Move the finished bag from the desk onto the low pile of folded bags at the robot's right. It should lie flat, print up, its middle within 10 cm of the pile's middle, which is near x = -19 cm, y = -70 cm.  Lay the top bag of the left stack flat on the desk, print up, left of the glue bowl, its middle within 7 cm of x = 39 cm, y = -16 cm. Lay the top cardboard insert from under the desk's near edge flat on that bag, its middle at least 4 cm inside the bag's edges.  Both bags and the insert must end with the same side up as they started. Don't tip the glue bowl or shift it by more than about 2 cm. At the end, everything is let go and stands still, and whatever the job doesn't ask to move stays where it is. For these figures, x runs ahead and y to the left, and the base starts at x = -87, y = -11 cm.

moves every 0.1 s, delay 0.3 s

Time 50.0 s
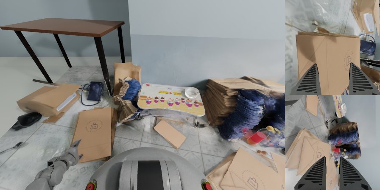C541 R624647251543549576539414533043e556532156 L385710345487571570486429569087e423600220 E500542

L501505501500501501494
L501505501
L501505500
L503505501
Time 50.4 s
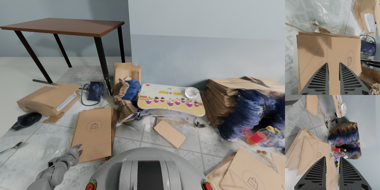C541 R624647251543549576539414533043e556532156 L385711345486570570486429569034e422600221 E500542

L503505501
L503505501
L503505501
L503505501
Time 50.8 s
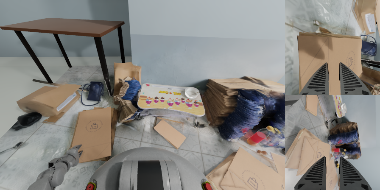C541 R624647251543549576539414533043e556532156 L384713345486570570486429569035e422600222 E500542

L503505501
L503505501
L503505500
L502505500
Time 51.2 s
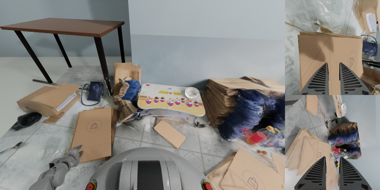C541 R624647251543549576539414533043e556532156 L384715345486570570486429569035e421600223 E500542

L502505501
L502504501
L502503501
L502503500
